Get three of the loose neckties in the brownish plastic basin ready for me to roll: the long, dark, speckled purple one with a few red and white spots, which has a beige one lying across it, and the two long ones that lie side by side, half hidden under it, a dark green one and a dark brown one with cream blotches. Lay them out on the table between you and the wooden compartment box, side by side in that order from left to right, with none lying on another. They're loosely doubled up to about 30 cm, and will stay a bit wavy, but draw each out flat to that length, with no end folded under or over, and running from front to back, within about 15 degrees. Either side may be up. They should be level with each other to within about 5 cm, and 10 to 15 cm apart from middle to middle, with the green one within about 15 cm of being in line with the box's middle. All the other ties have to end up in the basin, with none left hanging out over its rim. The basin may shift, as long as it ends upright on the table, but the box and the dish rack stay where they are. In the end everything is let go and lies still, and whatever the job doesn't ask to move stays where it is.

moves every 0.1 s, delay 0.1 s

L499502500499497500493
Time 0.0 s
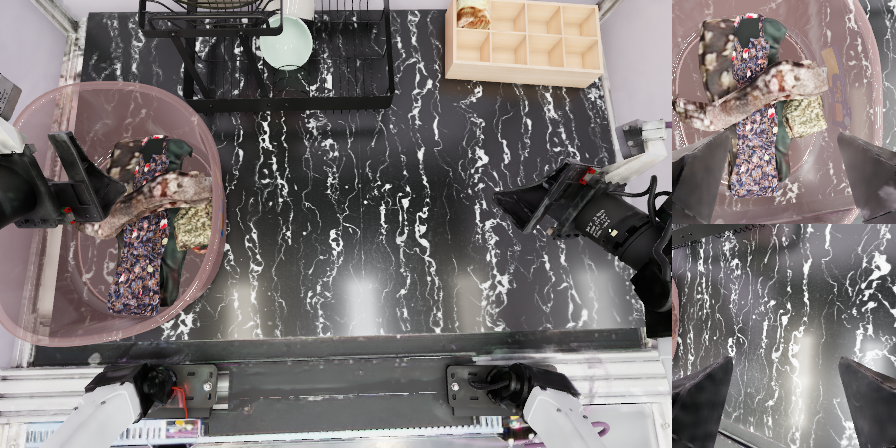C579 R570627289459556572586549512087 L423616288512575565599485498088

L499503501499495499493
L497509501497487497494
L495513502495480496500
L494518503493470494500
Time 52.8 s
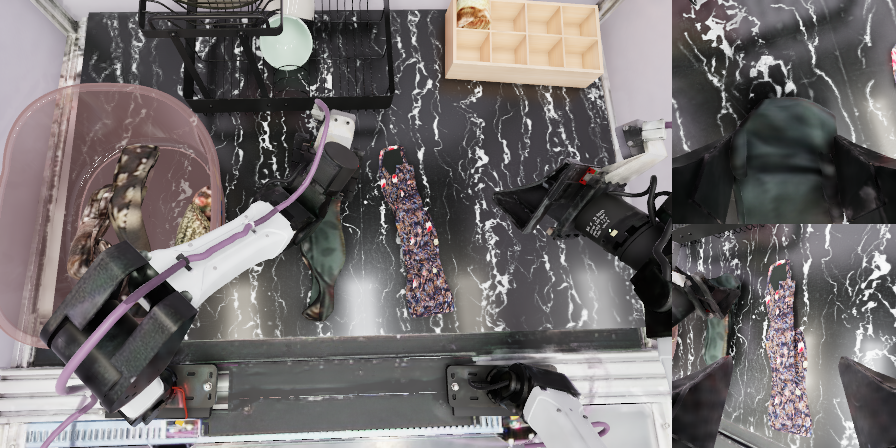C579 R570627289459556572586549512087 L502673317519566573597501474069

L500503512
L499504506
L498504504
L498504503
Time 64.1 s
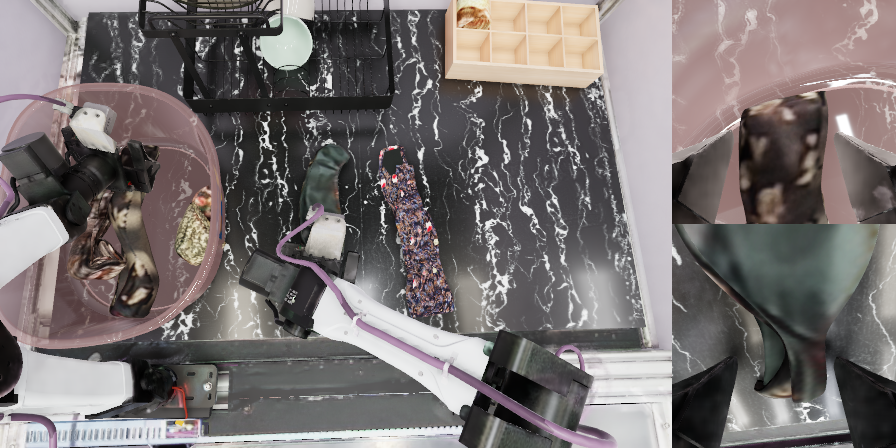C579 R496675257505595531599500484075 L406673319516561577598500479077

R504511496498500498460 L502503498499500500460
R504510496498500498460 L503503498499500500460
R504510496498500498460 L503502498499501500460
R504510496498500498460 L503503498499501500460
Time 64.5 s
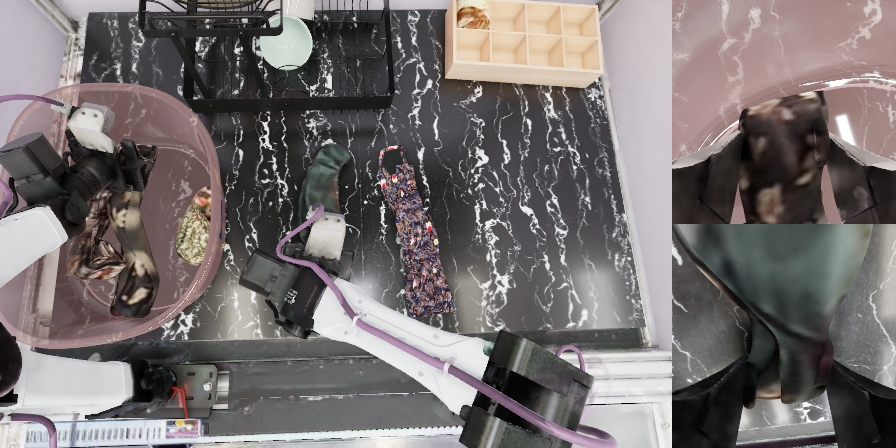C579 R496675257505595531599500484060 L405673319516561577598500480062

R504510496 L503502498
R504510496 L503502499
R504510496 L503502498
R504510496 L502502498
R504510496 L501502498
R504510496 L501502498
R504510496 L501502498
R504510496 L501502498
R504510496 L501502498
R504510496 L501502498
R504510496 L501502498
R504510496 L501502498
R504510496 L501502498
R504504496499500498490 L501496498
R504498497500500498490 L501490497
R504479498503499498490 L501472496500500500490
R504461500506499498490 L501454495501500500490
R503434503510498498490 L501428496504500500490
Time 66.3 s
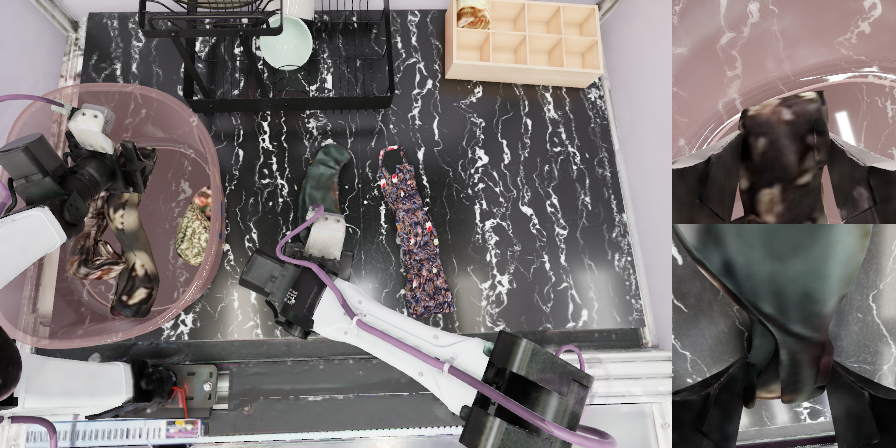C579 R496675257505595531599500485060 L406673316516565575598499480062

R502408506514498499490 L500403503509500501490
R501388515518498502490 L497378515518501503490
R505382520519498502490 L495361523526501505490
R514391530519498499490 L497358520529502506490
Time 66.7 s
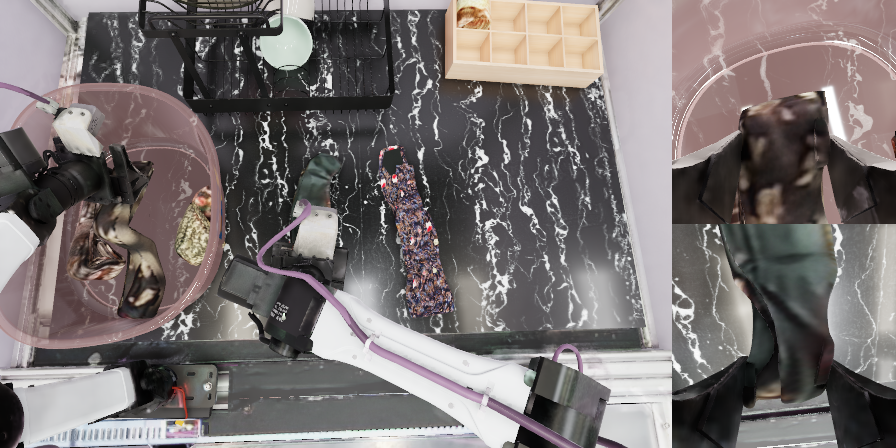C579 R492652260501591542599504488060 L408656308517572568598494482062

R520401539519499495490 L500362513529502505490
R525413553519499493490 L502364507529503505490
R528422565519500493490 L504362505530503505490
R529434574519500492490 L506359503532503505490
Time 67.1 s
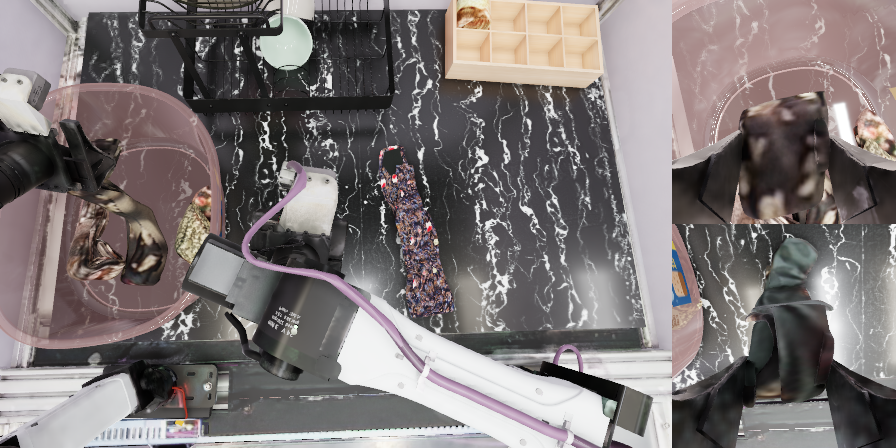C579 R491629270498583555599510489060 L408634306515568572599496483062

R527441576518500491490 L508357500533504505490
R524440575519498491490 L510358498533504504490
R520436574519498493490 L510358495532505505490
R532440572520498493490 L511363493532505505490
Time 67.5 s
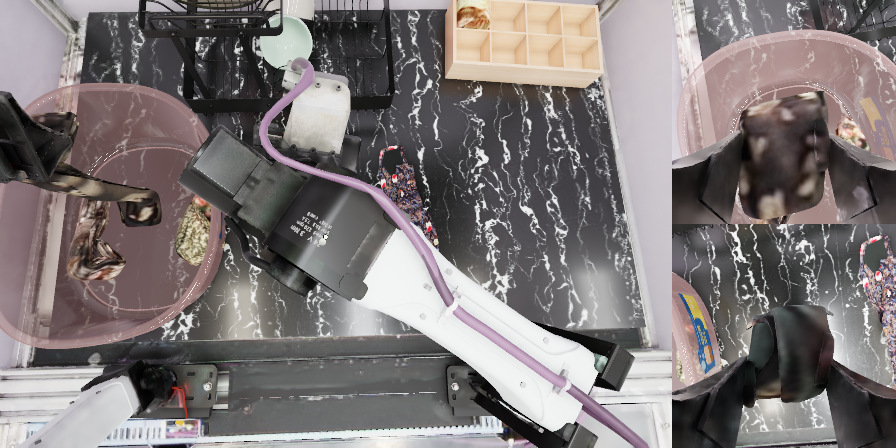C579 R493614294501574568599509489060 L408608304513560579599499484062

R543444569519498494490 L512370491531505505490
R568463557512498491490 L512385492529505505490
R576465553509498495490 L512397494526505505490
R581466545509497499490 L510409496524505505490
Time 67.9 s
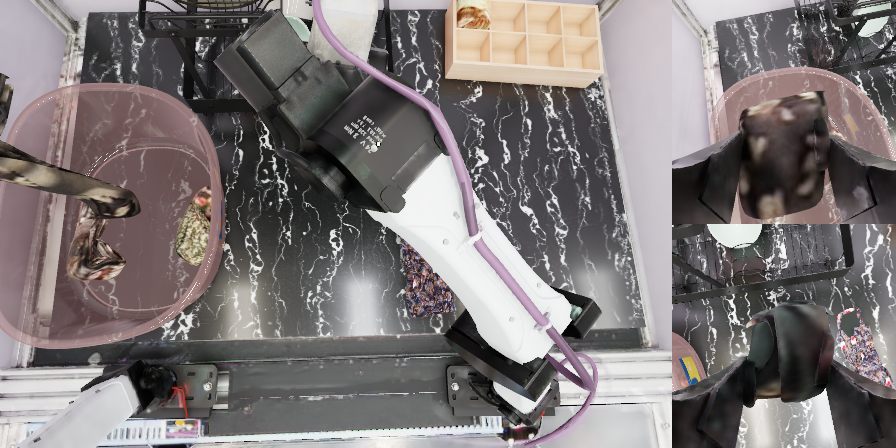C579 R505609315506567574599502489060 L410582300512550586599502485062

R578456541512495505490 L509416497524505505490
R574456537513493507490 L509425497524505505490
R570457538514492507490 L509431498524505506490
R567462539513491506490 L509437499524505506490
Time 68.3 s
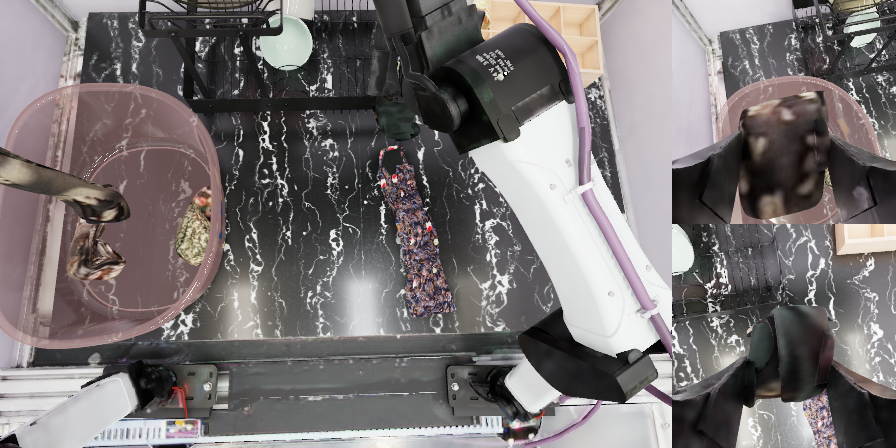C579 R532609328510568573599500487060 L410573298512549586599501485062

R567467539512491505490 L508439502524505506490
R561472536512490504490 L507441503525505507490
R556475533512490503490 L507440504525505507490
R543482530511490502490 L507439504526505508490
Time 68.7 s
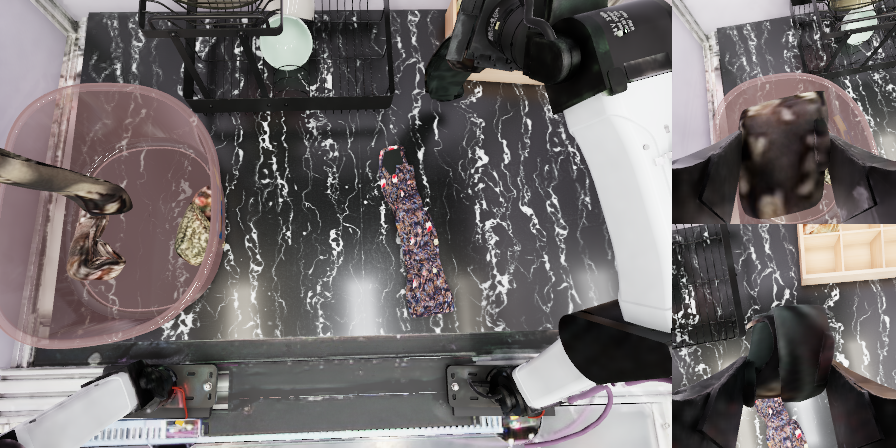C579 R559611341507567574599504487060 L411573298513550586599500485062

R534485528511491502490 L507439504526505508490
R523488527511491502490 L506442504525505507490
R518494525509492501490 L504447505523504507490
R512492520509493501490 L501456506520503507490
